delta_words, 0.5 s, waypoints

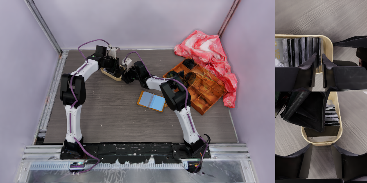R -103 924 642, -76 40 52, 57 1 82, 50. L -143 910 671, 58 70 41, 78 -33 -54, 13. Camera 966, -1 87 49, 100 2 0

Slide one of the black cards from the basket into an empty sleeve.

R tipaway 0 close 1 L right 3 down 2 near 1 tipaway 1 open 1
